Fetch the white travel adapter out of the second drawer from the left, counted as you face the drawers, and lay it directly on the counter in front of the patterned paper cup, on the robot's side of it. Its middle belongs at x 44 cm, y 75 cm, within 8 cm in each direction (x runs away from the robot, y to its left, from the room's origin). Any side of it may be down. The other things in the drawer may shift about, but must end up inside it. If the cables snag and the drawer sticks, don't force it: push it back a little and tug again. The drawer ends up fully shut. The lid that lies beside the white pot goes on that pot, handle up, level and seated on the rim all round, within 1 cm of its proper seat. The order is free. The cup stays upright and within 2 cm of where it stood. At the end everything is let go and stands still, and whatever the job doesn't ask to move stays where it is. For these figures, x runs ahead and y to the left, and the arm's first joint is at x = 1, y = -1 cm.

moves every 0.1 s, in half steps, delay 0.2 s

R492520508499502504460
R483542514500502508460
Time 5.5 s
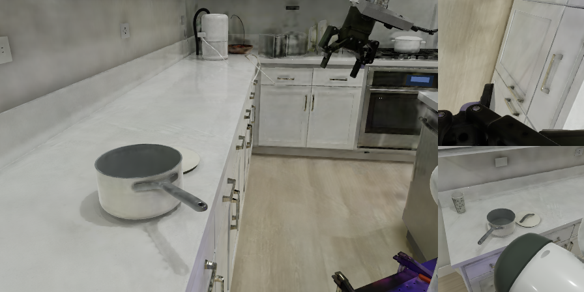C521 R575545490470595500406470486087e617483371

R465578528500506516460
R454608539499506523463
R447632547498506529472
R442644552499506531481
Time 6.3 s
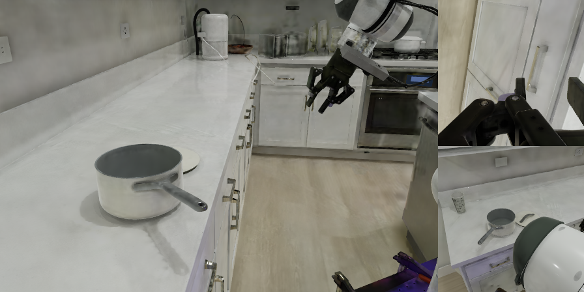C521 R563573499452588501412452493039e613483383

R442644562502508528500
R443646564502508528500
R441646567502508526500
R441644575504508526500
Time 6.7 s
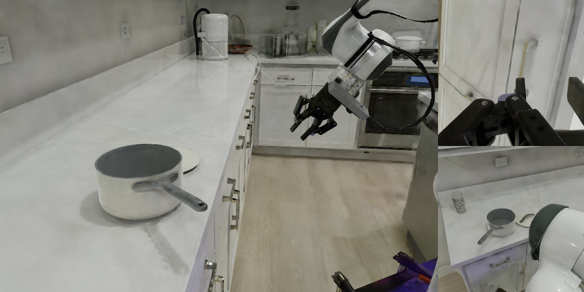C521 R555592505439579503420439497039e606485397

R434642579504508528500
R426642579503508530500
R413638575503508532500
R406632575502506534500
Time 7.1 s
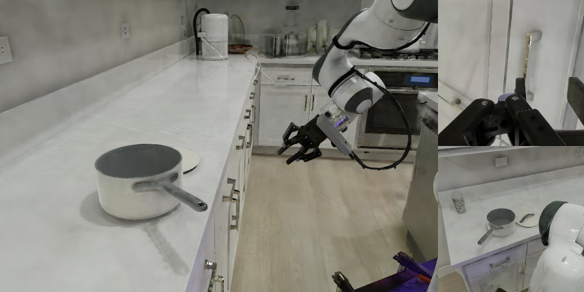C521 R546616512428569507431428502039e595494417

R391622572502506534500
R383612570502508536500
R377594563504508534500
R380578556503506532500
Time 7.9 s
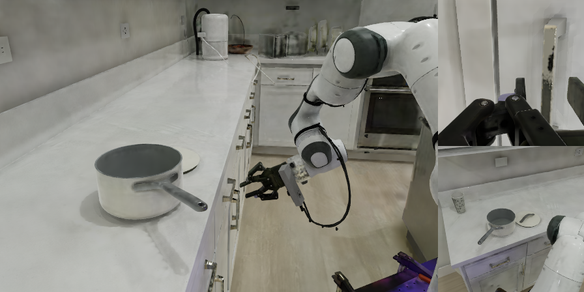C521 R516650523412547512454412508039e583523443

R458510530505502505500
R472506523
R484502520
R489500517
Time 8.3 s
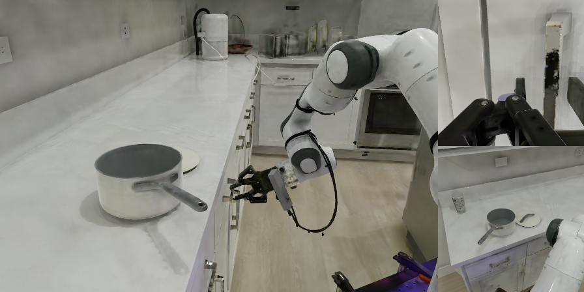C521 R508652526411543513458410508039e581529446

R491498516
R493500514
R494500512
R495502507
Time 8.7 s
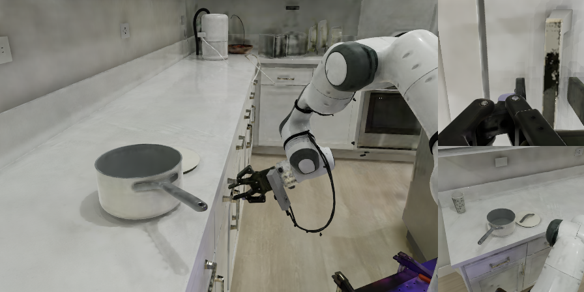C521 R507652527411543513458410508039e580530446

R497502503
hold
hold
hold
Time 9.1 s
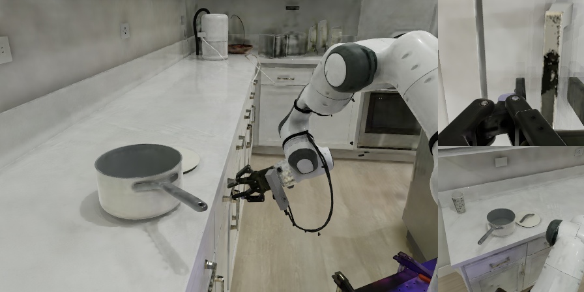C521 R507652528411543514458410507039e580531446

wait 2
R500500500500500500462
R500500500500500500462
R500500500500500500464
R500500500500500500474
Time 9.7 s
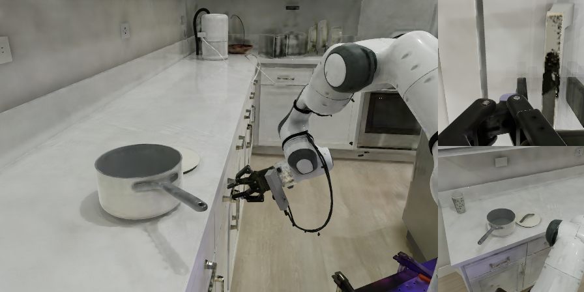C521 R507653528411543514458410507036e580531446

R500500500500500500482
R502504500500500500486
R524504497500500500486
R545504492500500500486
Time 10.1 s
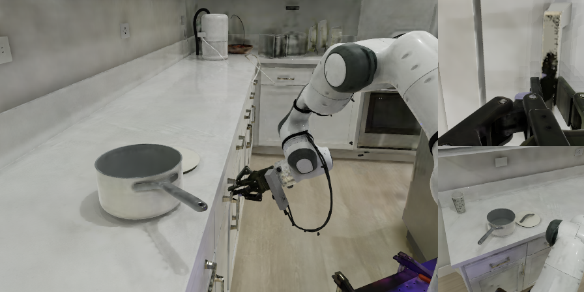C521 R506652528411542514458409507015e580531446

R581504488
R619504481
R652504475
R676504472
R686504470
R688504469499500494490
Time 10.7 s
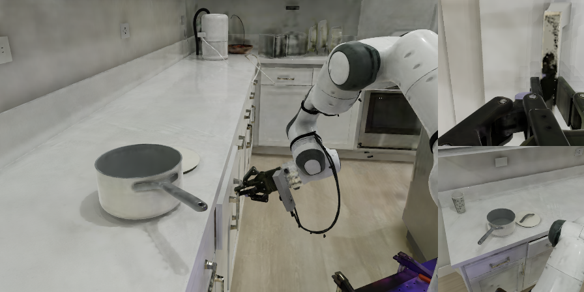C521 R512652527410540514460409506015e583530447

R682502471499500494490
R676502472499500494490
R670502473499502494490
R668502474499502494490
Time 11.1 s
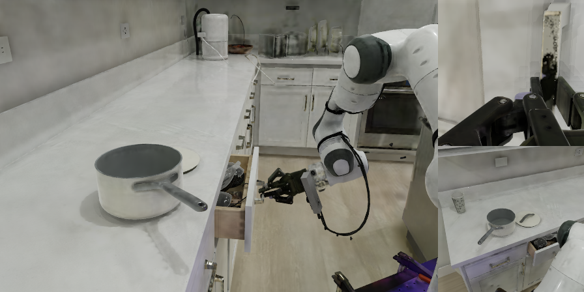C521 R535652524409540514461408506015e592526448

R668502474499502494490
R670502473499502494490
R670502473499502494490
R674502472498502492490
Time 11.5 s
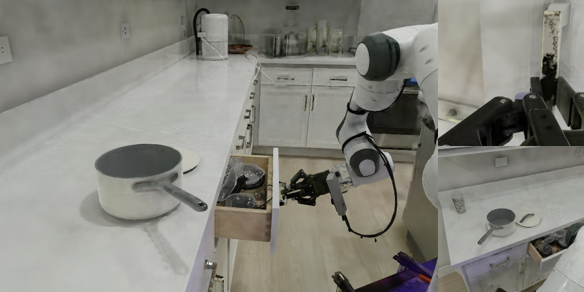C521 R553652521409540513461408506015e599525448

R690502469498502492490
R708502467498502490490
R500500500500500500490
R500500500
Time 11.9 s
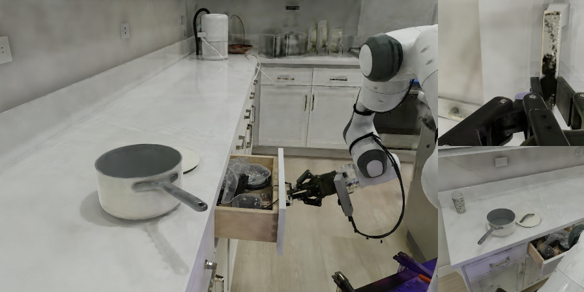C521 R556652520408538513462408506015e601525449

R496500501
hold
hold
hold
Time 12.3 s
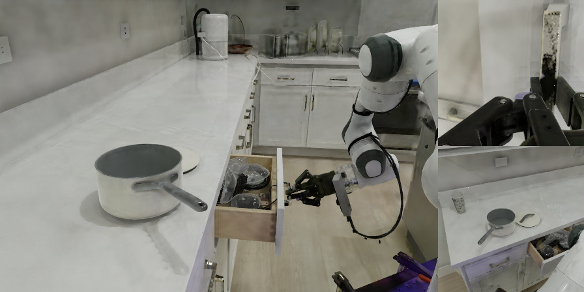C521 R555652520408538513463407506015e601525449

R481500504
R459502507499502496490
R421502514500502492490
R388502520500502490490
R382502521499502488490
R388502520498502490490
R449502510498500492490
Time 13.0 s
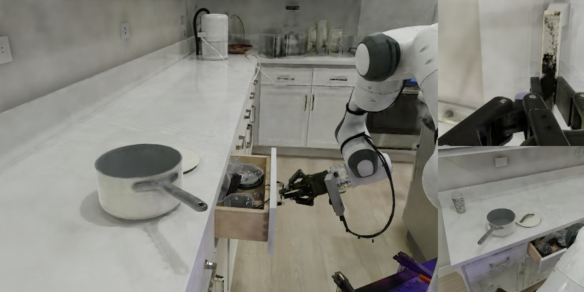C521 R547652522409539514461408506015e598525448

R512502499
R581502488
R631502480
R650502476
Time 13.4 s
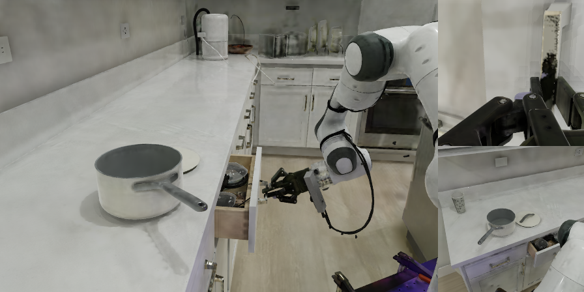C521 R535652523410542514458409506015e592525447

R657500477
R647500477
R631500480
R615500482
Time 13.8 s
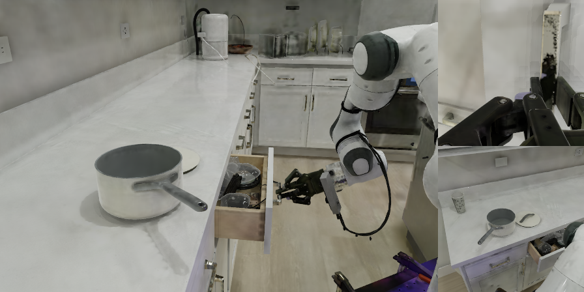C521 R549652521410541513460409506015e597525448

R605500484
R625500482501502494490
R647500477501502494490
R666500474501502494490
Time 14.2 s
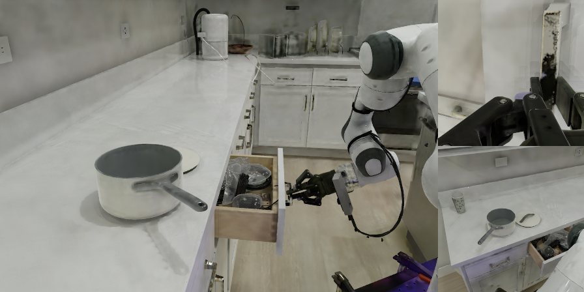C521 R556652520409540513460409506015e601524448

R686500472501502494490
R716500467500502492490
R722500466501504494490
R712498468501506494490
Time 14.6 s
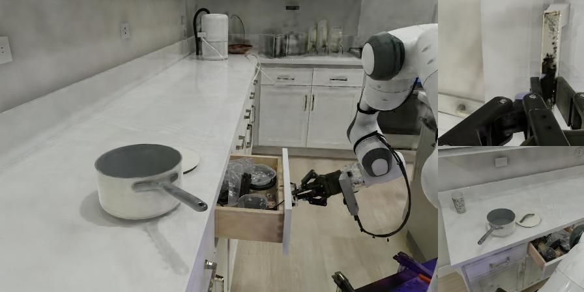C521 R560652520409540512460408506015e602524448

R692498470501504496490
R653498477
R617498483
R568496491
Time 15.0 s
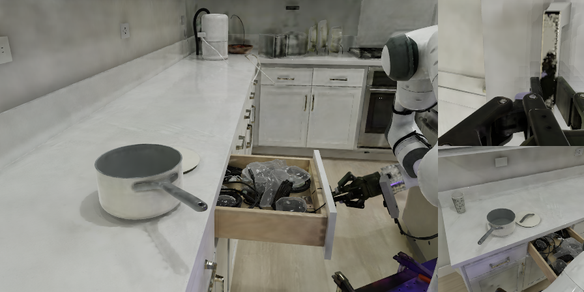C521 R593652514411543515458409507015e615524448

R530496495
R504496501498494502490
R494496501498494502490
R494496501498494502490
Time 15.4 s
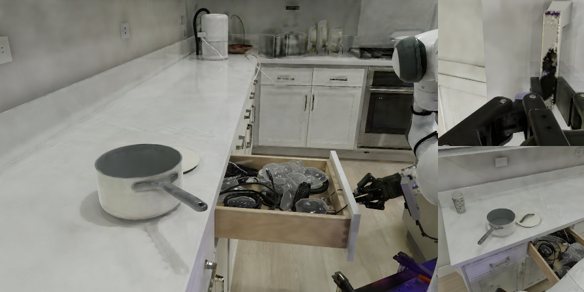C521 R605652513412544517457410507015e621525448

R494496501498494502490
R494496501498494502490
R494496501498494502490
R494496501498494502540
R496496501498494502540
R518484498498496500540
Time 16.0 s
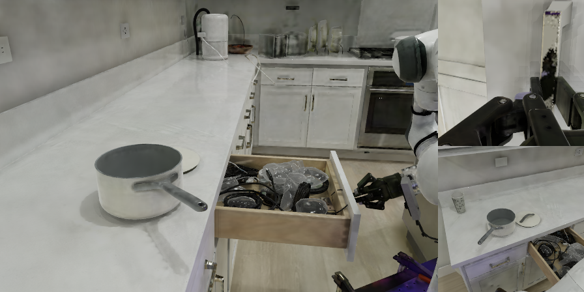C521 R605652513412544517457410507015e621525448

R540474489498498500540
R557434487495500487540
R565394489492500473540
R536354504488498458538
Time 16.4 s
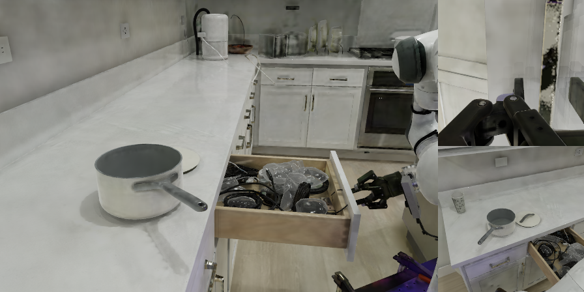C521 R608652514412545517455411506045e620524447

R501332514486498446530
R444344523489500441521
R405368526490500439513
R372418525495500442500
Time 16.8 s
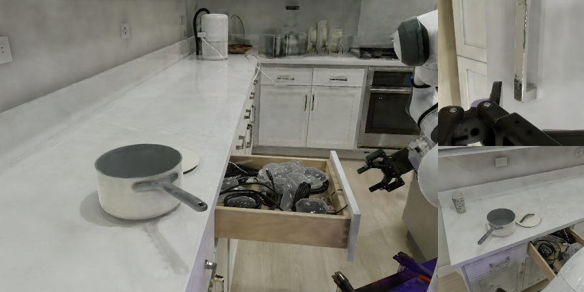C521 R616636520424563514437423507079e615512440

R360460526498500445500
R361494530501500451500
R364512535501500452500
R370518542502500454500
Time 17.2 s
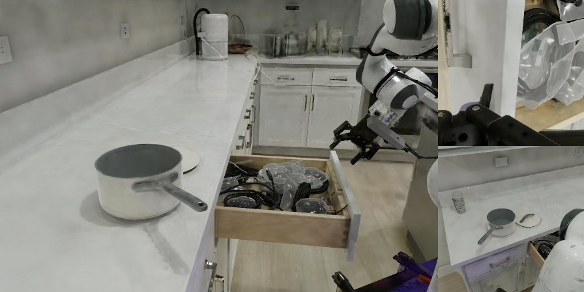C521 R595622530446583514416445505088e600500427

R373518554503500452500
R374520568505500452500
R374524578505500452500
R379526581505502452500
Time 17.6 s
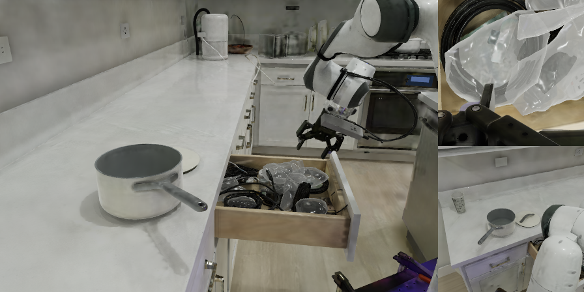C521 R571623537467593516406466501088e587502425

R388526585507502451500
R415522579507504457500
R437520568504504464500
R480516546501504475500
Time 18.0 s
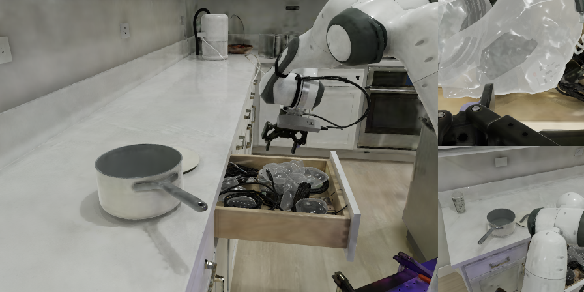C521 R551624545485597519401485498088e573510427

R511508528496506482500
R530502516495506489500
R534496507494506491500
R531496499492506494500
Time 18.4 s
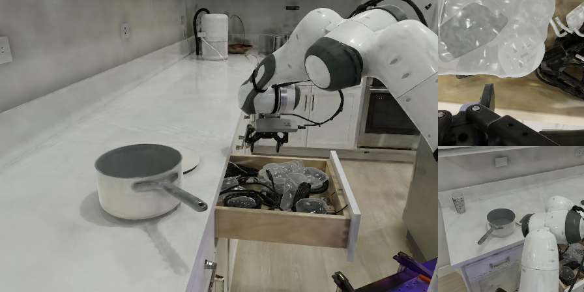C521 R539627553497597523400498497088e563520429

R528496496492506494500
R522498497495504495500
R514500499
R508502498
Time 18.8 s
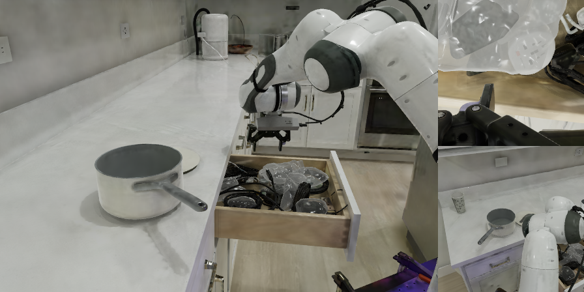C521 R542627554500598522400500499088e563521430

R502504498
hold
hold
hold
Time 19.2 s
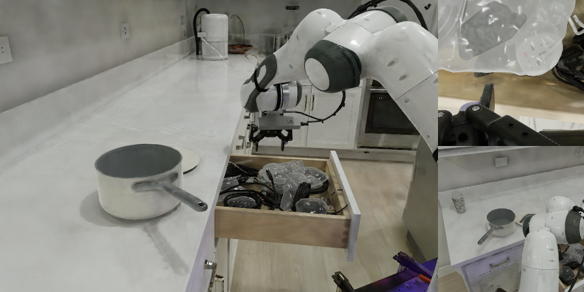C521 R543627554501598521400501500088e563521430

hold
hold
R498512498500490502484
R497524497500482502484
R499544494500468502487
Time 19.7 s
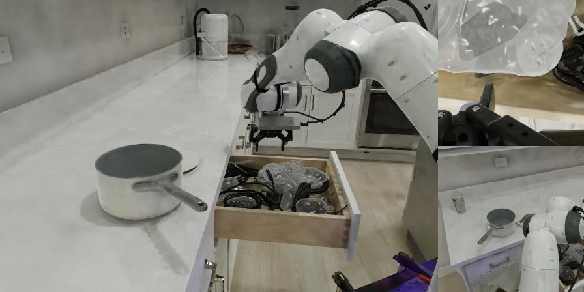C521 R543627554501598521400501499086e563521430

R501558496500458502500
R504576499502456502500
R504588501503458503500
R499588506505470503500
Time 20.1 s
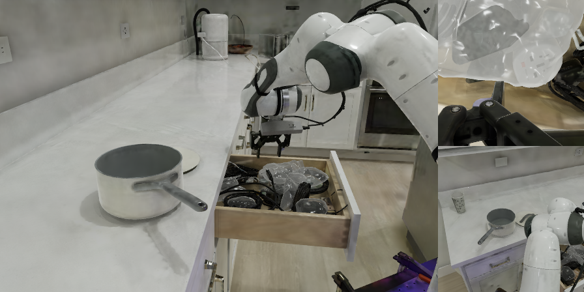C521 R543633553499598519401502486072e564523432

R496584511505482505500
R491568516505490505500
R486556520506494507500
R487546524506496507500
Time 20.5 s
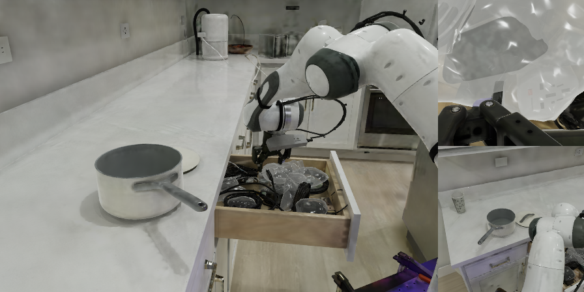C521 R544644552498598518404503473072e566527437

R487542524506496507500
R490530521505496505500
R492530512503496505500
R493530506503496505500
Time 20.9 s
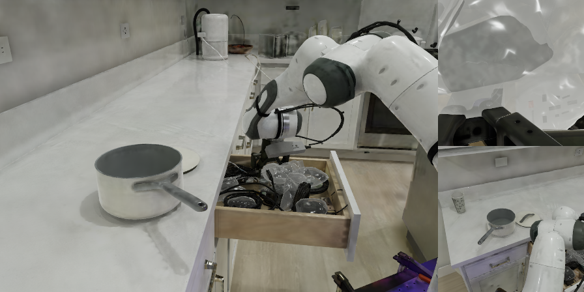C521 R543651554497598519404503472072e566532439

R495528503501498506500
R496528501
R496528501
R496528499
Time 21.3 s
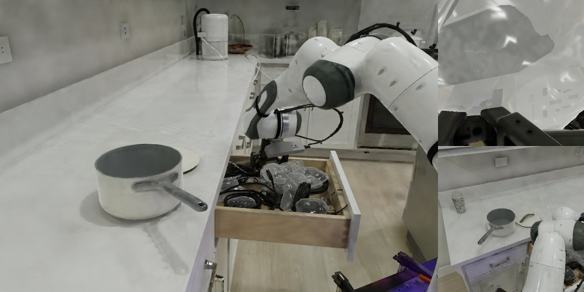C521 R543651556497598519404503471072e566533440

R496528499
R496530499501498504460
R496530499501498504460
R497532497501498504460
R498536492499498504460
R500538492499498504460
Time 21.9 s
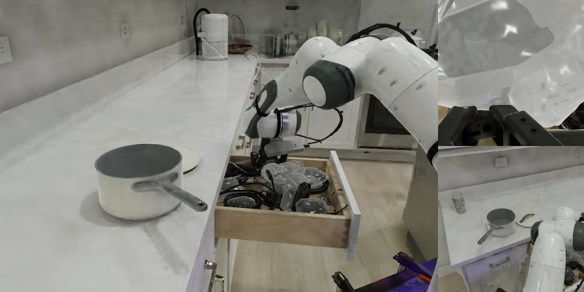C521 R542650557497598520404502471061e566533440

R500538492499498504460
R500538492499498504460
R500540492
R502520489
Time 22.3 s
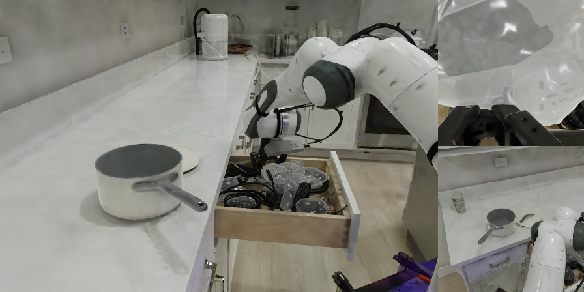C521 R542650557496598520404502471058e566533440

R503502485
R505462478
R506424472
R506382462
R505348450
R497328433
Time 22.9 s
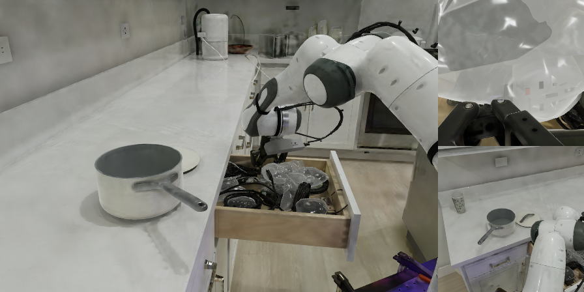C521 R542647557496598521404502472058e566530439

R490322420
R486328411
R483338409
R489370416
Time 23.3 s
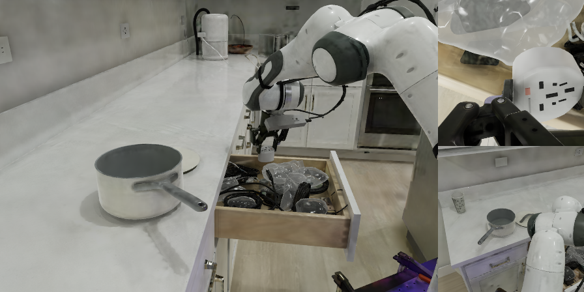C521 R540623554495598521405502470057e568518431

R494398428
R504442444
R509474457
R511494467
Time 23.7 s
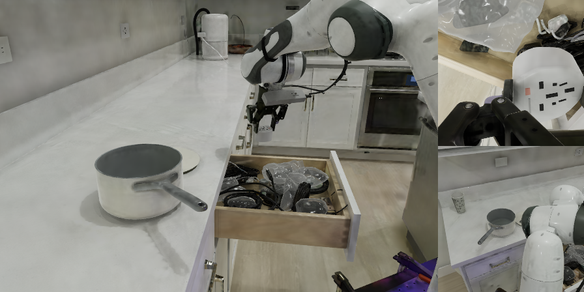C521 R536603546495598521405502470057e572506422

R510502473
R507500476
R503496479
R502492483
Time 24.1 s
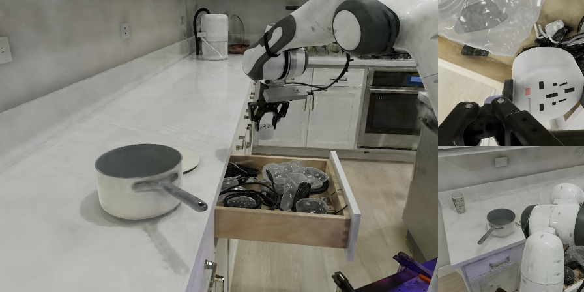C521 R537601544495598520404501471057e573504420

R501492487
R501492494
hold
hold
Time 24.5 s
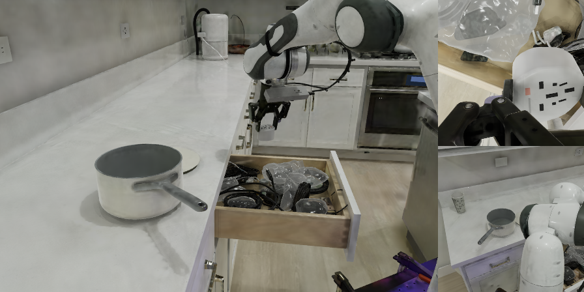C521 R538601541495598519404501471057e574503418

R499502506
R499504506
R497504507
R497502507
